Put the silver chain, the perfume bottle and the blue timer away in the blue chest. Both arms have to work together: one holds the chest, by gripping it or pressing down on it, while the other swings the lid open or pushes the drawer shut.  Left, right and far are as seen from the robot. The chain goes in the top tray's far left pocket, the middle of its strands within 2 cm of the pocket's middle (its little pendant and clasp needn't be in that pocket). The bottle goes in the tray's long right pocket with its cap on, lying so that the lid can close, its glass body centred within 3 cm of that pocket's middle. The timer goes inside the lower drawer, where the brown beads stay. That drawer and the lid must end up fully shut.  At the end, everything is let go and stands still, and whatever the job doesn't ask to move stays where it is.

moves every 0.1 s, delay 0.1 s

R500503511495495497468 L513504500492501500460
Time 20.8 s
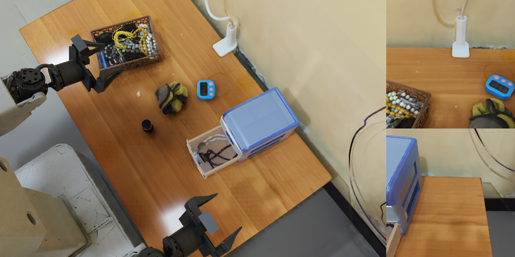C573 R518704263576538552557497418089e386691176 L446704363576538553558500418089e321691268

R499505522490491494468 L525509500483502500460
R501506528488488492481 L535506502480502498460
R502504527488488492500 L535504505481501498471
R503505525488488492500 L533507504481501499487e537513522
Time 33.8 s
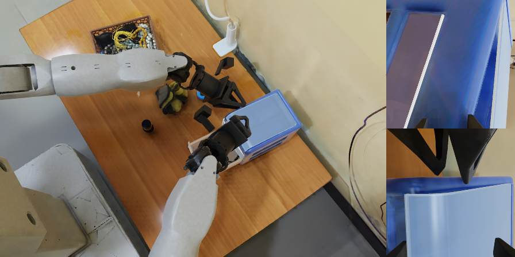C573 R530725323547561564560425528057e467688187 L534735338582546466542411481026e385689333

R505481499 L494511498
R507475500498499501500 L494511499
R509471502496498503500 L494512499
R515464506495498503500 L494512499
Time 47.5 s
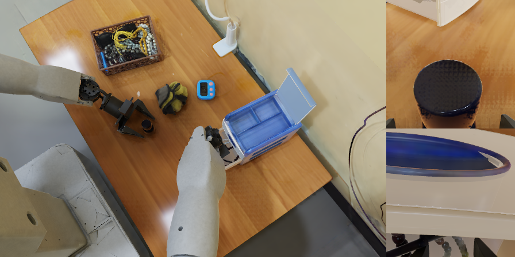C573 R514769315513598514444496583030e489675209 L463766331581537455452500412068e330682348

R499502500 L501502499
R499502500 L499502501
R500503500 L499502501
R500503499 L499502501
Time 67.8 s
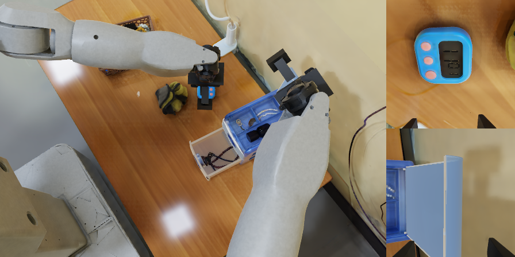C573 R562689333523583551578453541049e509651204 L507750365499598521400499503039e403669353

L504517501
L503514501
L501513500
L501510499
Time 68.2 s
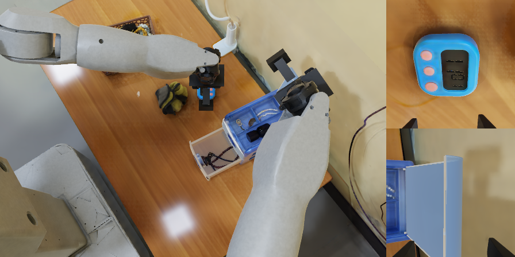C573 R562689333523583551578453541049e509651204 L508754366500598520400499503039e404670352

L501509499
L502509500
L502509500
L502509499
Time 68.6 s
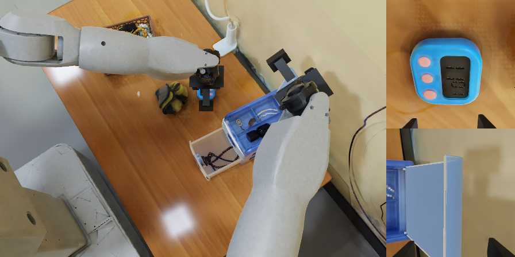C573 R562689333523583551578453541049e509651204 L508757366500598520400499502039e405671350

L502505499
L501503498
L502501499
L501501499
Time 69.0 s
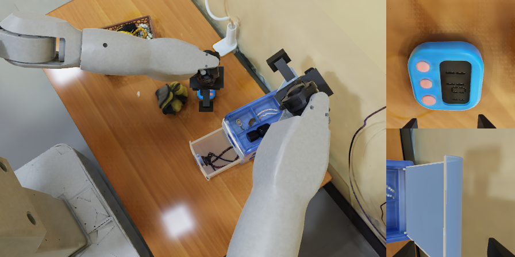C573 R562689333523583551578453541049e509651204 L508758367500598520400499503039e405671350

L502501498
L502501498
hold
hold
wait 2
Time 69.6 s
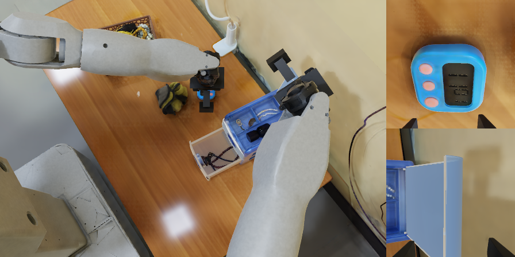C573 R562689333523583551578453541049e509651204 L509759366500598520400500503039e406671349

hold
R501511503 L500503500499499500540
R503522507 L500507500498498500540
R505527508 L499509499497497500528
R499529510 L499509498497497500508
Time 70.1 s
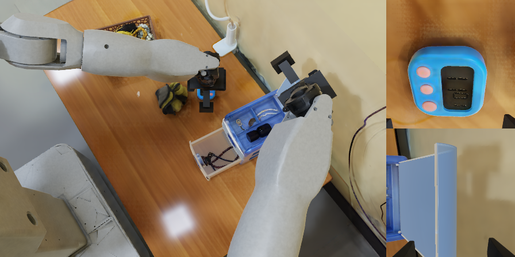C573 R565695334524583551578453540049e508652206 L508762366500598518400499501079e406671348

R494518505 L500509499497497500500
R492508499 L501509500497497500500
R484500494 L501511500
R481498489 L501512500
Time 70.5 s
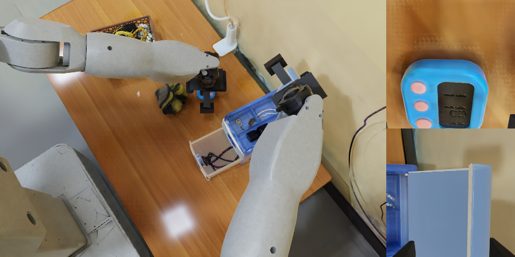C573 R562699335523583551578453541049e507655206 L508765366499599515400499498079e408672346

R476502485502500497500 L501514500
R474506484503501494500 L501515501
R469513481503500493500 L501509501
R469514481504500493500
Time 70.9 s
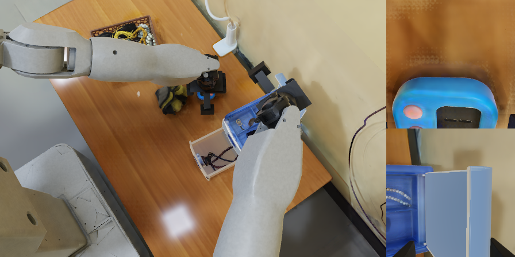C573 R552699330530579554575446538049e503659197 L508771367499599514400499497079e410672343

R468518481505500492500
R468521481505501492500e476522470 L501498501
R478516487502500496500e482516482 L501498501
R481519489502500496500
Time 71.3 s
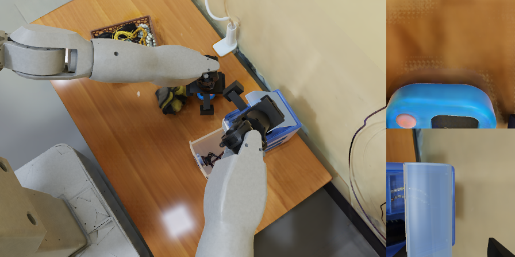C573 R541706324537572558569436535049e497665187 L508771367498599514400499497079e411672342

R483519490504500494500
R481523490505501493500
R478534487503500494500
R480536490502500495500
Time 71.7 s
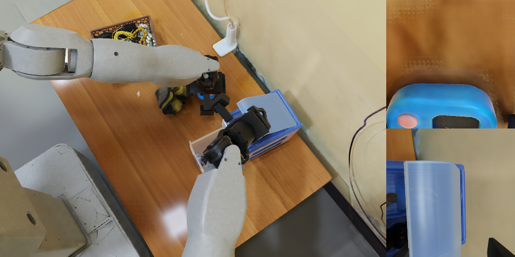C573 R537712321546563562562427529049e490670181 L508771367499599514400499497079e411672342

R483534492502500496500
R491528495
R493524498e485512501
R495518500e488510502
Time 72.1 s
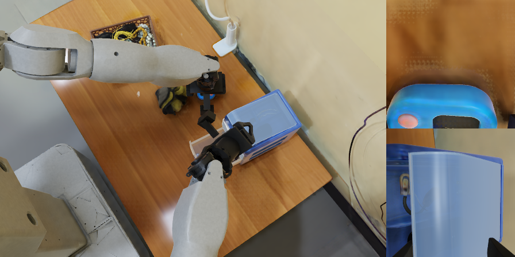C573 R532726317548562562559425529049e484674178 L508771367499599514400499497079e411672342

R495515500
R492513497
R491508496
R487503495
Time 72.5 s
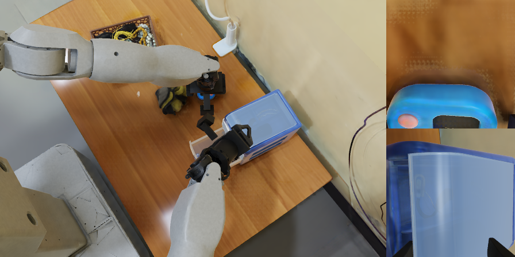C573 R531729317549561563559424528049e481677178 L508771367499599514400499497079e411672342

R487499494
R489497497
R495495497
R498493498
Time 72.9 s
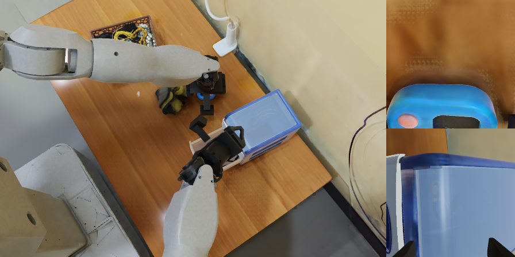C573 R527728316548561563559424527049e480677177 L508771367499599514400499497079e411672342

R497492498
R498492499
R498492499
R498492499
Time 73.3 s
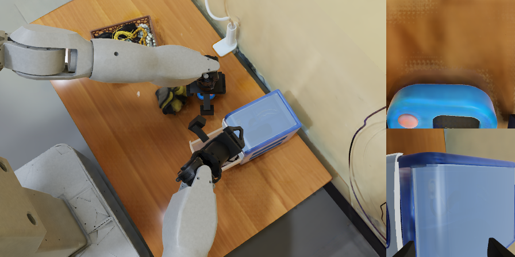C573 R526726316548561563559424528049e480676176 L508771367499599514400499497079e411672342

R499495499e496502498
R500498499e496503499
R499500500
R498500501
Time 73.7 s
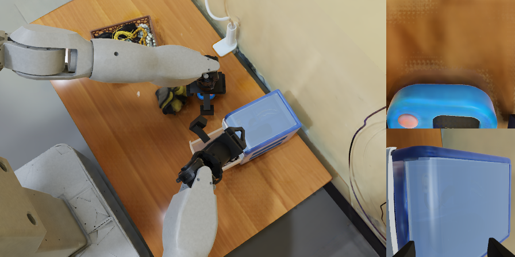C573 R528725315549561562559424527049e480676175 L508771367499599514400499497079e411672342

R498500501
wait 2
R502490508498498507500 L500500500500500500495
R505480516496496514500 L500500500500500500495
R523478522497496514500 L500500500500500500490
R542480524499498511500 L500500500500500500490
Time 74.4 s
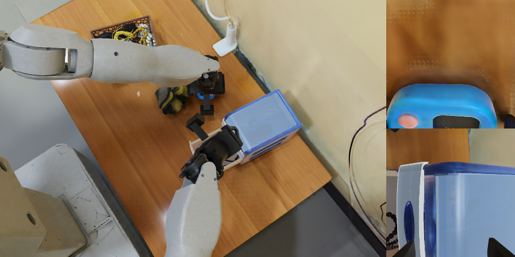C573 R525723319533571562569437536049e484674179 L508771367499599514400499497071e411672342

R541493516498499510500 L500500500500500500490
R534499516497498511500 L499500500500500500490
R531502517496497512500 L500500500500500500490
R530500518497498511500 L500500500500500500490
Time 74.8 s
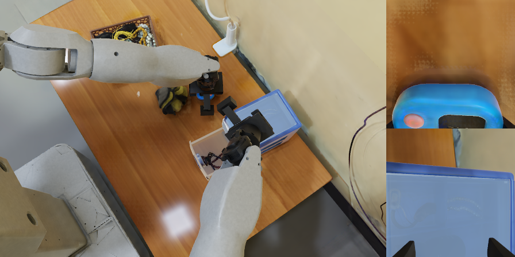C573 R540723324519579559578451540049e492670191 L508771366499599514400499498061e411672342

R532497519498499509500 L500500500500500500495
R531500518497498509500 L499500501500500500495
R522500513498499506500 L499500501500500500495
R514502508 L500500500500500500505
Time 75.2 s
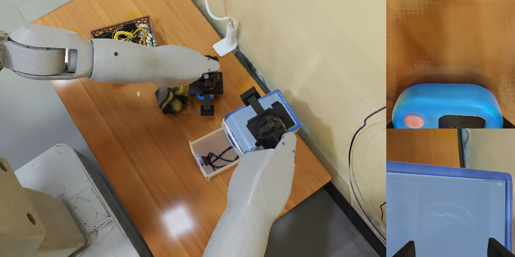C573 R551723330508583556582462544049e496668202 L508771366499599514400499498061e411672342

R505508506
R501519498
R498519496
R496515495
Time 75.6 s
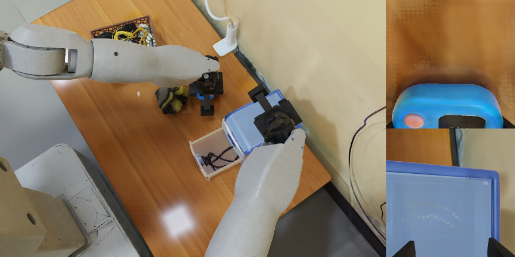C573 R552727330508582557582462544049e496668205 L508771366499599514400499498061e411672342

R496512495
R497510495e493507497
R497509495e494506497
R495512494
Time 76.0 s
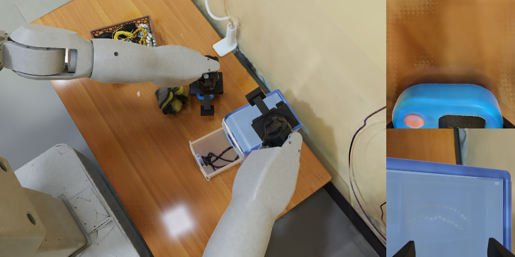C573 R552728330508581558581461543049e495669204 L508771366499599514400499498061e411672342

R495514493
R494516492
R493518491
R493518491
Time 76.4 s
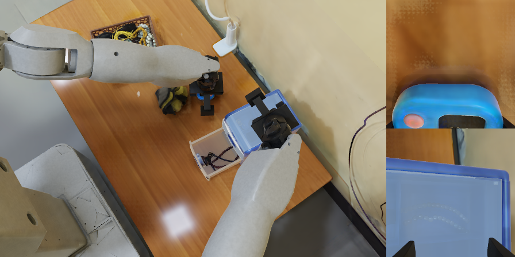C573 R552727330509580559581460543049e495670204 L508771366499599514400499498061e411672342

R494518491
R494518492
R494518492
R494517492
R494518491
R494518491
R494518492
R494518492
R494518492 L500484500
R494518492 L500468500
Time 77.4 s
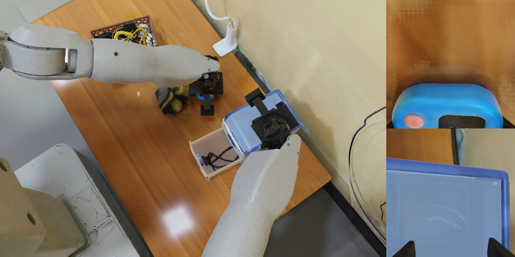C573 R552727330509580559581460543049e494670204 L508770365498599514400499498061e409672344

R494518492 L499464498500503499500
R494517492 L498467498501506499500
R494518491 L494477488501512500500
R494518492 L493484479500517500500
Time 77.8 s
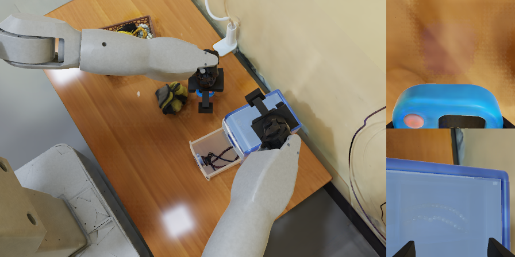C573 R552727330509580559581460543049e494670204 L507756362501599515400500510061e403671351

R494518492 L492489474500520500500
R494518491 L491490474500520500500
R494518492 L490491473500521500500
R494518491 L490490475500520501500
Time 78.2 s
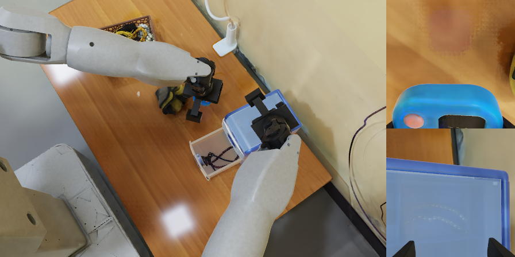C573 R552727330509580559581460543049e494670204 L505752351505599513406500535061e398671355

R494518492 L491489476501520500500
R494518492 L493489474501520500500
R494518491 L499492469500520500500
R494518492 L507494467500520500500
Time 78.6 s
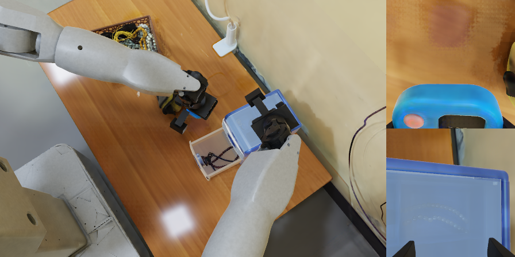C573 R552727330509580559581460543049e494670204 L501749339507599512422498562061e395670357

R494518492 L509495479500512499500
R494518491 L513495475500511499500
R494518491 L515498470500514499500
R494518492 L515498470500514499500
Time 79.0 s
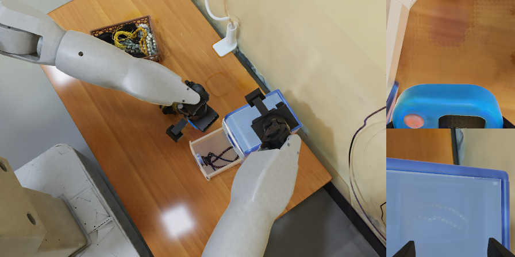C573 R552727330509580559581460543049e494670204 L504749332509599511432498574061e398670356

R494518492 L516498466499513499500
R494518491 L515499470500514500500
R494517492 L515499472500513500500
R494518492 L511498483500507499500e509502490
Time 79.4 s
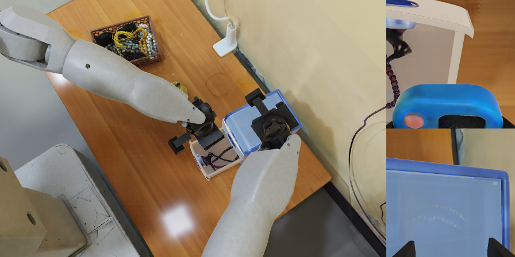C573 R552727330509580559581460543049e494670204 L509748318512599508449499586061e404670352

R494518492 L509499487500504499500
R494518491 L507503487500504500500
R494518492 L506506487500504500500
R494518492 L506505488500504500500
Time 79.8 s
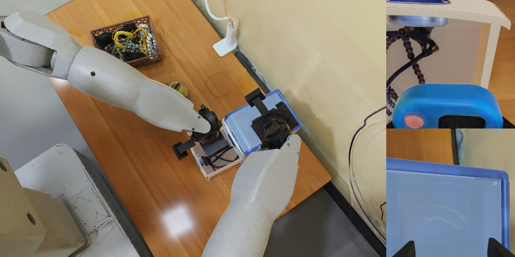C573 R552727330509580559581460543049e494670204 L512749315513599508453499588061e407670349

R494518492 L505502491
R494518491 L504502494
R494518492 L504504495
R494518492 L504505495
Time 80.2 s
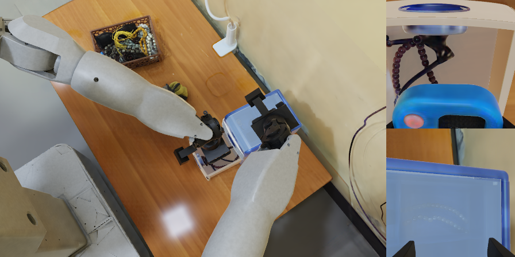C573 R552727330509580559581460543049e494670204 L513750312513599507454499589061e408671347

R494518492 L504505493
R494518491 L505505492e508497496
R494518491 L503504494e507496498
R494518492 L503501498
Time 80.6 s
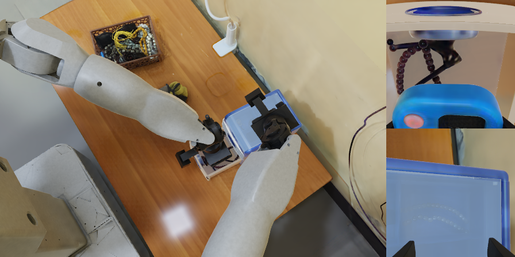C573 R552727330509580559581460543049e494670204 L513753309512599508455498590061e410670346

R494518492 L504497501
R494518492 L504497501
R494517492 L503498500
R494518491 L502498500
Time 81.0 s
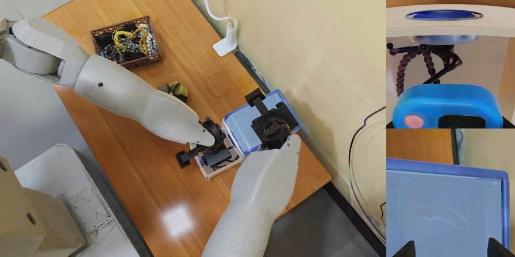C573 R552727330509580559581460543049e494670204 L514753310512599508455498589061e410670346

R494518491 L502498500
R494518492
R494518491
R494518491
R494518492
R494518492
R494518491
R494518492 L503507502
R494518492 L506512504
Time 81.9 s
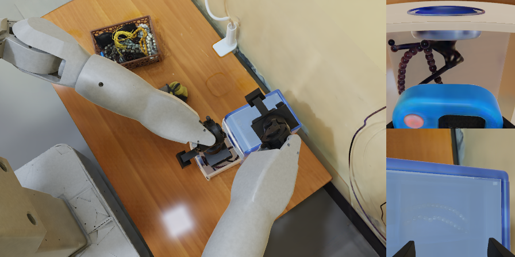C573 R552727330509580559581460543049e494670204 L515753310513599507455500589061e411670345

R494518492 L505518504
R494518491 L503519502
R494518492 L500517500
R494518492 L499514499
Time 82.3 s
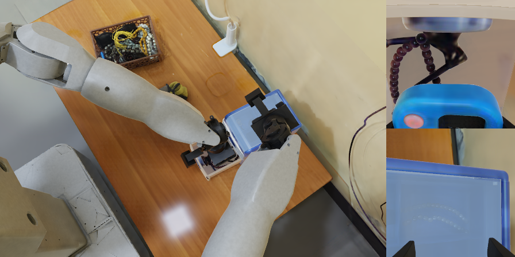C573 R552727330509580559581460543049e494670204 L517759311513599507454500589061e413670343

R494518491 L499512500
R494518491 L498512500
R494518492 L497511500
R494518492 L497508499
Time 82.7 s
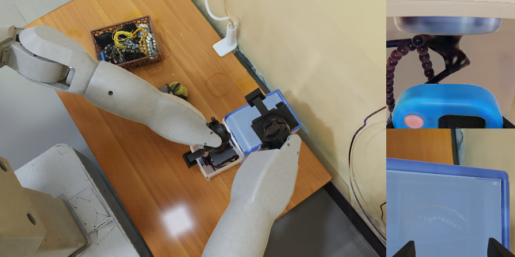C573 R552727330509580559581460543049e494670204 L518762312514599507454500589061e414671341

R494518491 L497508499
R494518492 L498509499
R494518492 L497510500
R494518492 L497507499
